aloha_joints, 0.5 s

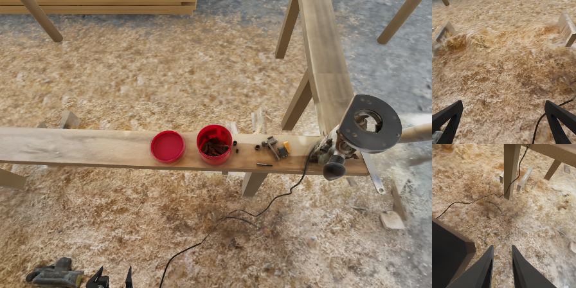R joints 36 69 -57 -98 -91 38 74, 417 -500 132, 58 33 -75, 50 -87 0, 22. L joints -10 -9 2 99 1 1 -34, 508 276 -201, 82 10 -56, 2 -99 -14, 99. Torso joints 200. Base. Camera 599 -118 732, 41 3 -91, 1 -100 -3
[-0.172, -0.157, 0.035, 1.726, 0.016, 0.009, -0.590, 0.99, 0.636, 1.199, -0.994, -1.712, -1.584, 0.655, 1.287, 0.22, 0.200, 0.000, 0.000, 0.000]

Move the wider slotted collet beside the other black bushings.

[-0.172, -0.157, 0.035, 1.726, 0.016, 0.009, -0.590, 0.99, 0.636, 1.199, -0.994, -1.712, -1.584, 0.655, 1.287, 0.22, 0.200, 0.023, 0.009, 0.012]
